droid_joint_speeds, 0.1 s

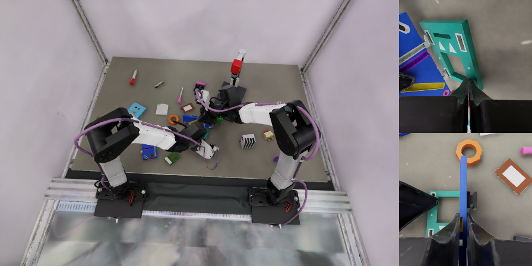R joints 32 104 57 6 -38 -29, 322 6 74, 16 84 -51, 98 -19 -1, 8. L joints -57 100 44 -1 -18 65, 269 44 21, 54 -27 -80, -71 36 -60, 0. Camera -192 -1 869, 49 1 -87, 4 -100 2

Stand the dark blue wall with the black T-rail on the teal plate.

[0.00, 0.01, 0.00, 0.02, 0.00, 0.00, 1.00, 0.00, -0.01, 0.00, 0.00, -0.01, 0.01, 1.00]
